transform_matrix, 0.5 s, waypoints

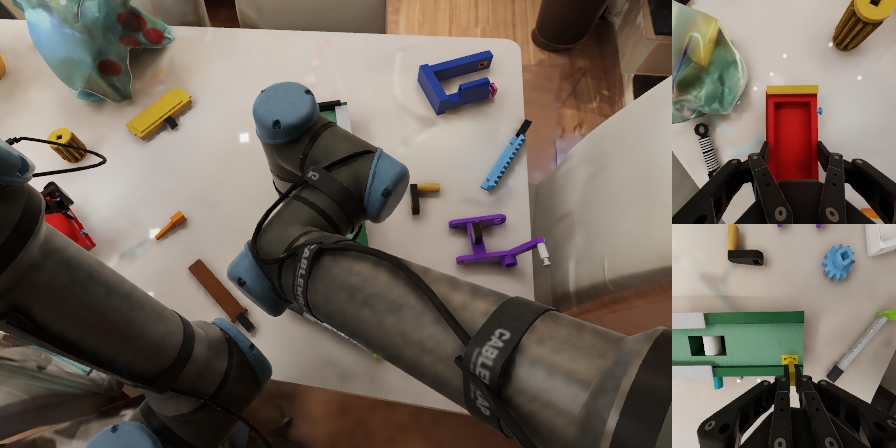R 403 158 98, 0 0 -100, -97 -25 0, 11. L 368 704 55, 11 14 -98, 79 -62 0, 70. Camera 84 12 758, 45 15 -88, 16 -98 -8
right matrix: 0.254 -0.967 0.005 0.403 -0.967 -0.254 0.000 0.158 0.001 -0.005 -1.000 0.098; gripper: 0.011
left matrix: 0.608 0.786 0.110 0.368 0.774 -0.618 0.137 0.704 0.176 0.002 -0.984 0.055; gripper: 0.070

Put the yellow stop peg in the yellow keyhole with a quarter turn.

right matrix: 0.255 -0.967 0.005 0.403 -0.967 -0.255 0.000 0.158 0.001 -0.005 -1.000 0.126; gripper: 0.000
left matrix: 0.619 0.778 0.110 0.368 0.766 -0.629 0.133 0.703 0.173 0.002 -0.985 0.054; gripper: 0.030
